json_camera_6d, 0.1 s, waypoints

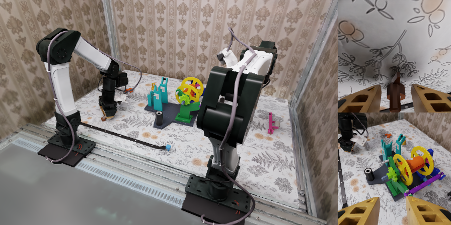R 164 -115 725, -57 -3 82, 76 -38 52, 28. L -307 14 979, -20 88 43, 58 46 -67, 33. Camera 598, 0 -82 -58
{"right": {"position": [0.164, -0.115, 0.725], "rotation": [-0.293, -0.925, -0.240, 0.765, -0.378, 0.522], "gripper": 0.028}, "left": {"position": [-0.307, 0.014, 0.979], "rotation": [0.790, -0.120, 0.601, 0.580, 0.461, -0.671], "gripper": 0.033}}

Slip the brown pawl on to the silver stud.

{"right": {"position": [0.163, -0.115, 0.724], "rotation": [-0.296, -0.925, -0.239, 0.763, -0.379, 0.523], "gripper": 0.028}, "left": {"position": [-0.308, 0.013, 0.977], "rotation": [0.790, -0.117, 0.602, 0.579, 0.465, -0.669], "gripper": 0.000}}
